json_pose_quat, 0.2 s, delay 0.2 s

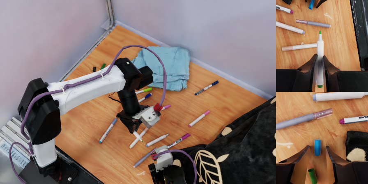R 213 -45 19, 39 58 -71, 82 -57 -1, 30. L 265 101 129, -42 -61 -67, -91 24 34, 12. Camera 148 2 772, 36 24 -90, 54 -84 -1
{"right": {"position": [0.213, -0.045, 0.019], "rotation": [0.180, -0.820, -0.428, -0.334], "gripper": 0.030}, "left": {"position": [0.265, 0.101, 0.129], "rotation": [0.395, 0.607, -0.683, 0.099], "gripper": 0.012}}

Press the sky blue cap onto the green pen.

{"right": {"position": [0.212, -0.046, 0.015], "rotation": [0.179, -0.823, -0.427, -0.329]}, "left": {"position": [0.264, 0.101, 0.129], "gripper": 0.000}}
